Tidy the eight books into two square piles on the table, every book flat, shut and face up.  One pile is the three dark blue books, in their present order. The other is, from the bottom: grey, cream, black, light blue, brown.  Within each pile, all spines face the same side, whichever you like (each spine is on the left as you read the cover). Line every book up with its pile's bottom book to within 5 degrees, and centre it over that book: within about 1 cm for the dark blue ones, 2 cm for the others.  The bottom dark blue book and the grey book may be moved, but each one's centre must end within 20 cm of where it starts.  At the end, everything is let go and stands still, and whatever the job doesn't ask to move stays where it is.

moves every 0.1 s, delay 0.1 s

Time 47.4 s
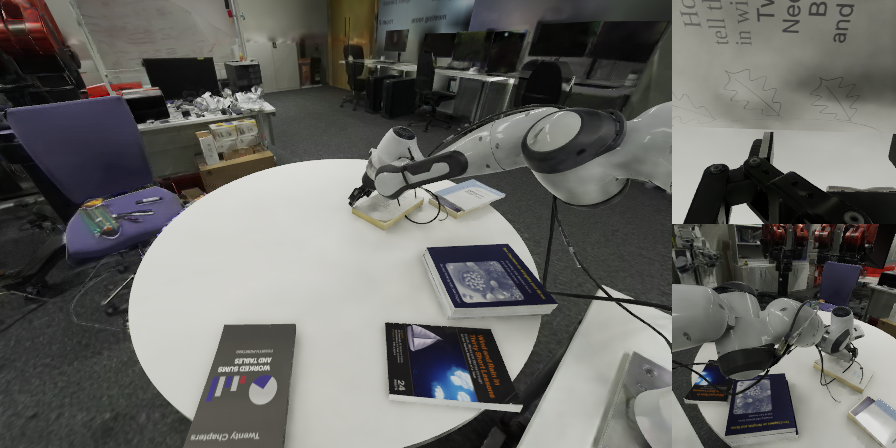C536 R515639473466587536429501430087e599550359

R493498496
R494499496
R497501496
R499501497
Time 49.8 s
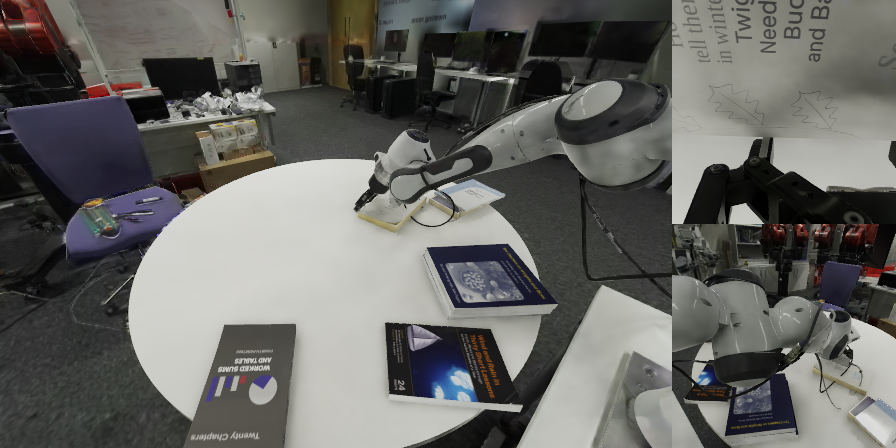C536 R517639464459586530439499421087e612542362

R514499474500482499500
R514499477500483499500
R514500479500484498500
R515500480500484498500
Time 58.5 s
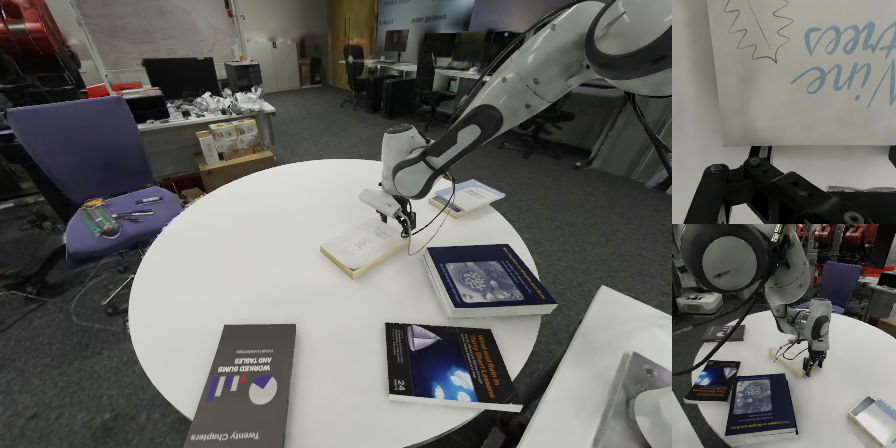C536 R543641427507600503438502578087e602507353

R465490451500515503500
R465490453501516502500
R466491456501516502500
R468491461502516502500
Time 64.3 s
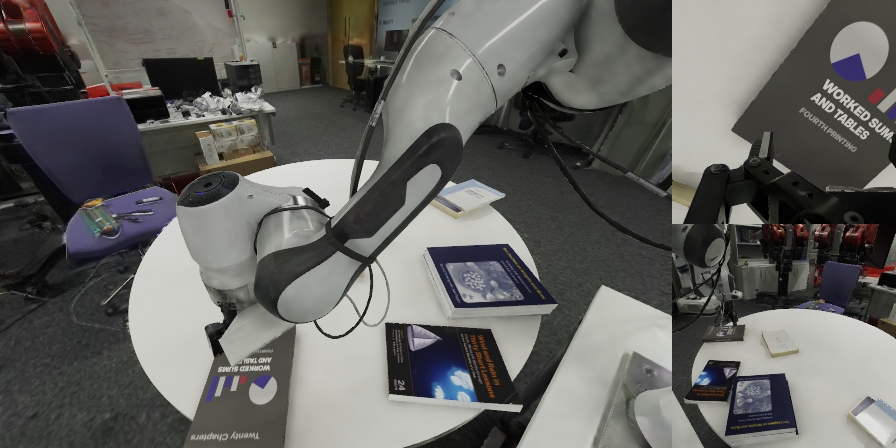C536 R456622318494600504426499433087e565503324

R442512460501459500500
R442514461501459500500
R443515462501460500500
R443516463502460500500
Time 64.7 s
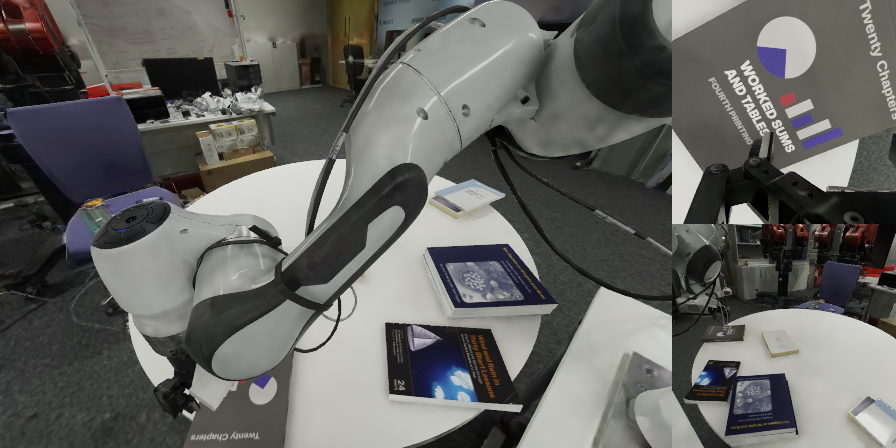C536 R441622301493600501464499407087e556513317

R443517464502460500500
R457516482502474499500
R472515500502487499500
R486526518502497499500
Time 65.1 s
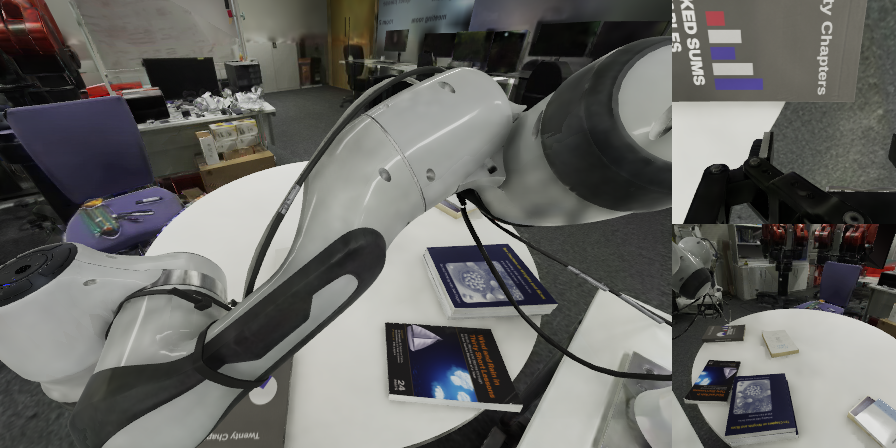C536 R429624285492600499503499400087e548526307

R495536529
R500545531501503499500
R502549530501503500500
R499538525502503501500
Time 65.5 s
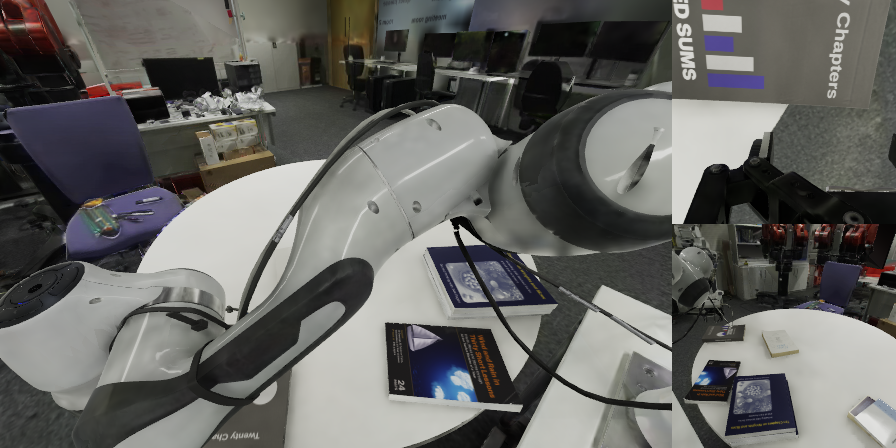C536 R428631287494600498507498400087e546532305

R495525522502503502500
R493513519503503502500
R492507518503503502500
R492506518503503502500
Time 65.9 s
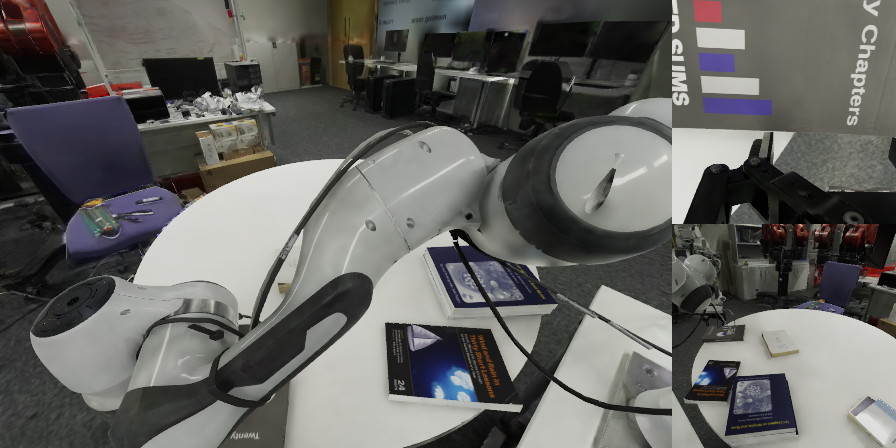C536 R430638288494600497507497400087e546536306

R493506517503503502500
R494507514502503501500
R496507509
R498505504
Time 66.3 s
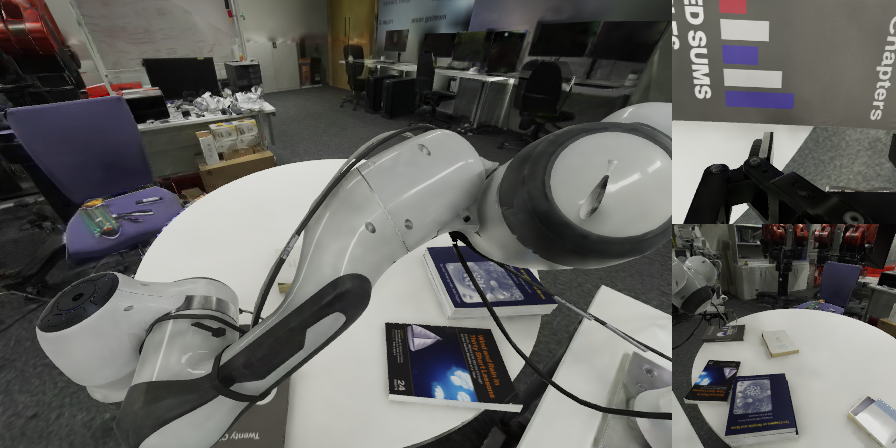C536 R428638292493600500506500400087e546538306

R499502499
R500499497
R500497497
R501497498
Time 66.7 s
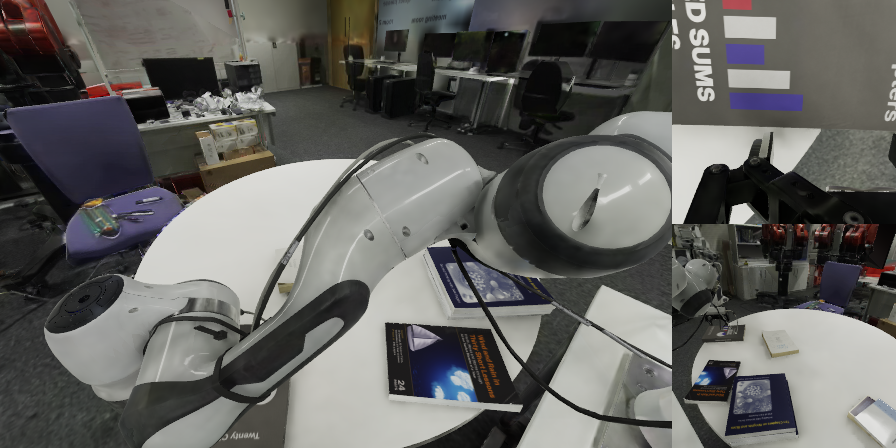C536 R427640293493600500504500400087e546540305

R502498500
R503499501
R503499501
R503499501
R503499501
R503499501
R502499501
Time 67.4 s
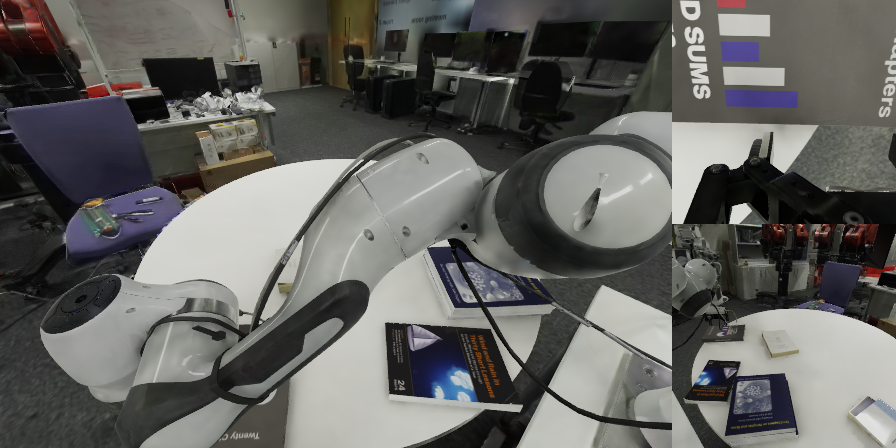C536 R427640292492600499504500400087e546539305

R502499501
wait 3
R507499500
R513499500
R520499498500496499500
R524498496500493499500
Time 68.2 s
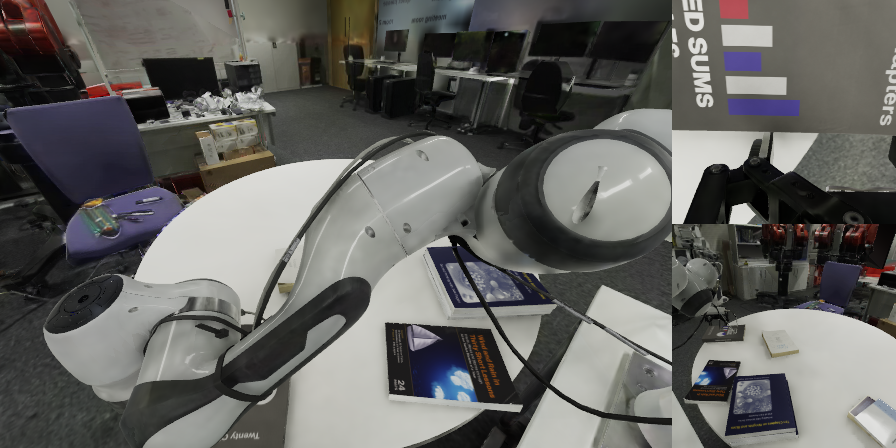C536 R429640293494600500504500400087e547538306

R527497494500489499500
R530498492500485498500
R535499492501481497500
R539499493501478497500
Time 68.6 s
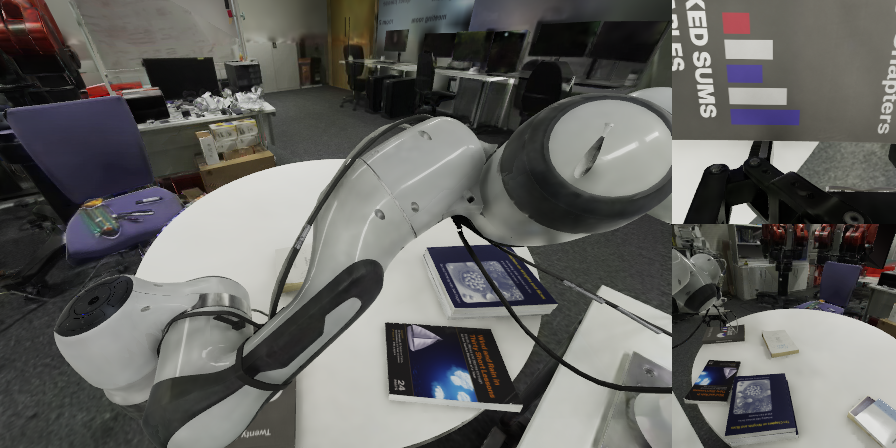C536 R434639291496600500511500401087e548534311

R543499495501475497500
R547499496500473498500
R551499500500471499500
R554500503500469500500
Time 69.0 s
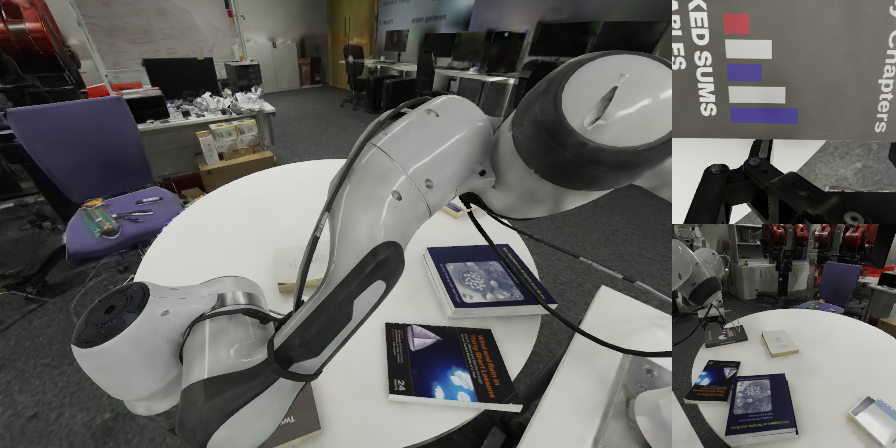C536 R445639289500600500534500406087e552527317

R556499508500468500500
R558499511499467501500
R556498515499467501500
R555498517499468501500
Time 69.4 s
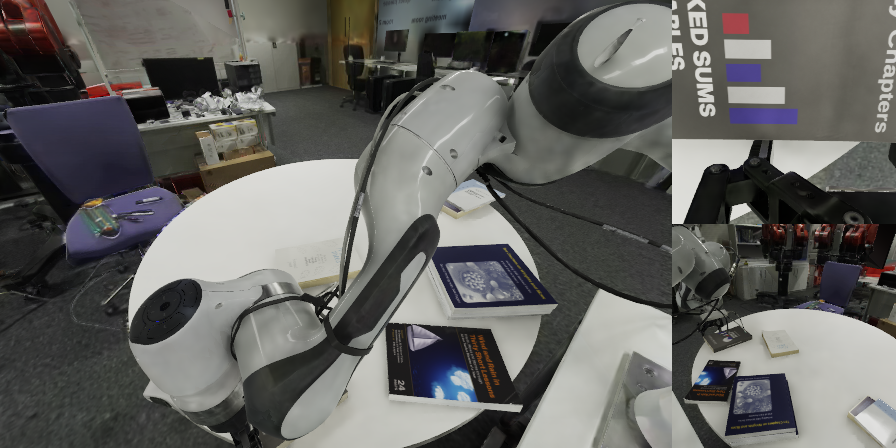C536 R459640291501600500560500420087e559521326

R551497520500469501500
R546497521500470501500
R540496521500472502500
R536496522499474502500
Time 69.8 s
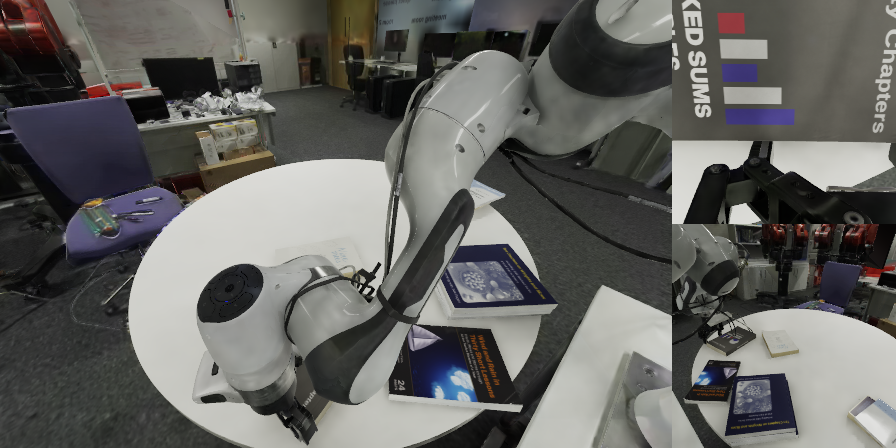C536 R473640296501600500581499441087e567515334

R530496522499476502500
R526496522499478502500
R521496521500480502500
R517496520500481503500
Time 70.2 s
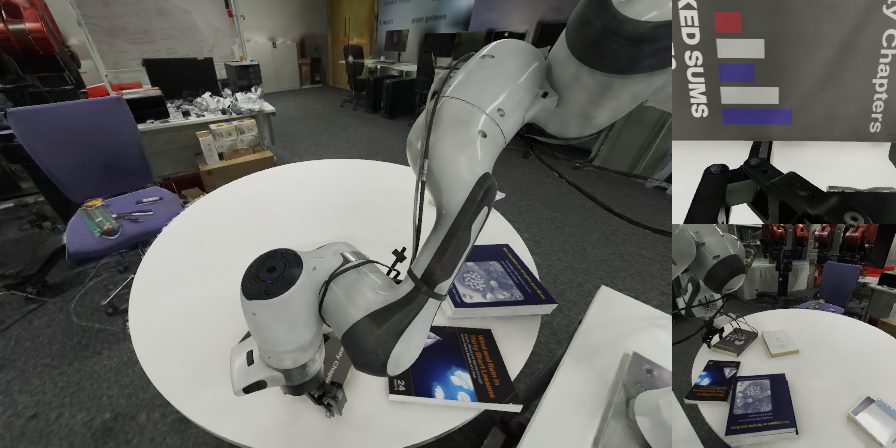C536 R483640302502600500591498460087e574512339

R514495519500483503500
R512495519499484503500
R510495519499485503500
R509496520499485503500
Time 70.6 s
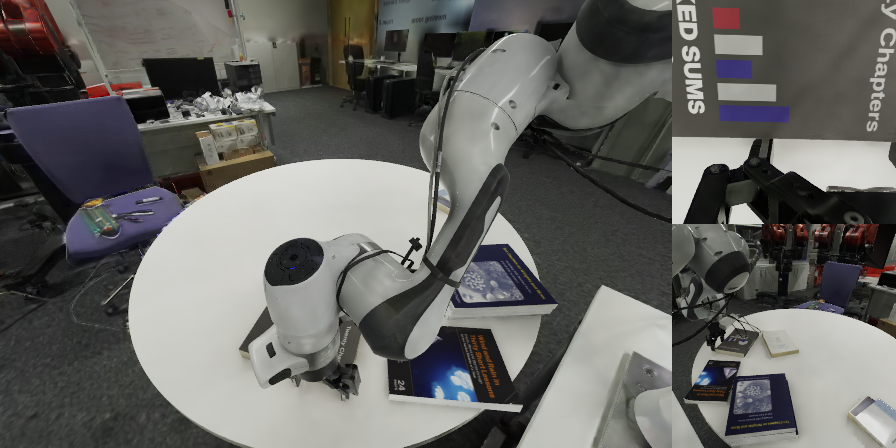C536 R488640307502600500596498474087e578510342

R505495515499489503500
R501494510500492503500
R497493506500495503500
R495494504500496503500
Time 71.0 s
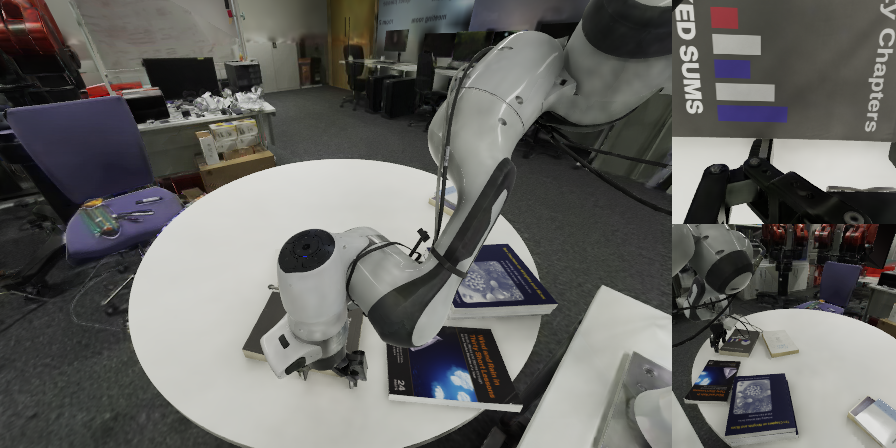C536 R491640310503600500598497482087e582509344

R495494503500497503500
R495494503500497503500
R495494503500497503500
R495495503500498503500
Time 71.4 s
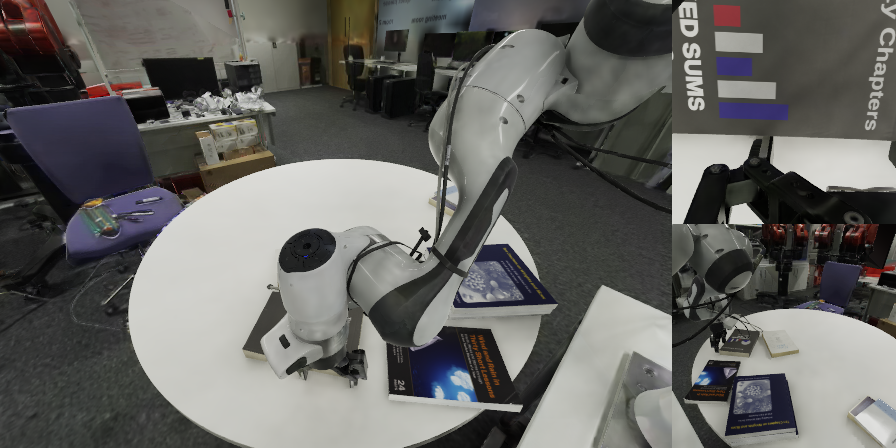C536 R491639310502600500599498483087e582509344

R497497503
R499499502
R500502501
R500502501
